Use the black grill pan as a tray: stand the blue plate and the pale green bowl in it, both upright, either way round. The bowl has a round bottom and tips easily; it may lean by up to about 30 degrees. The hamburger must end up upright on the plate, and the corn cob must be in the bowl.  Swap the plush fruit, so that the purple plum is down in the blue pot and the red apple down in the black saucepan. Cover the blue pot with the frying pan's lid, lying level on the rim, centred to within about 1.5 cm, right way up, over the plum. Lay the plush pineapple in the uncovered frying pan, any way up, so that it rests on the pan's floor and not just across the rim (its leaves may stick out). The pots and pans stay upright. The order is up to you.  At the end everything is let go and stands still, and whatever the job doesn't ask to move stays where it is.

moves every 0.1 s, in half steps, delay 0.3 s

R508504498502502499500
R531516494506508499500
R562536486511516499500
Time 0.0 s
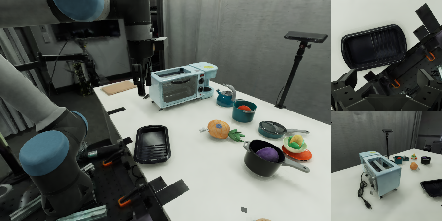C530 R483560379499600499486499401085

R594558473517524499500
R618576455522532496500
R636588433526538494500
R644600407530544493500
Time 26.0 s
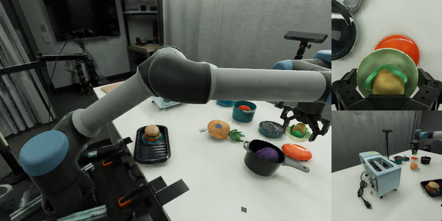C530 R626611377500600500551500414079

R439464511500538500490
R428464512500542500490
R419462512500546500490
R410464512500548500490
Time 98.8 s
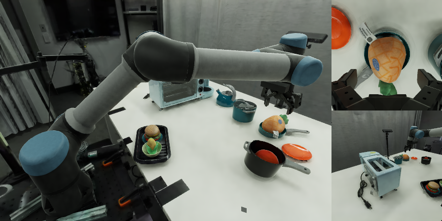C530 R622601407515598509447500585085

hold
hold
hold
hold
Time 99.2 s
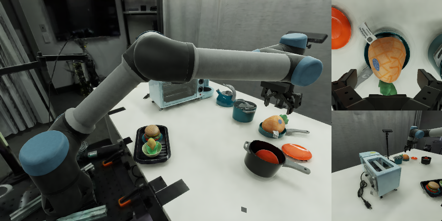C530 R622601407515598509447500585085

done
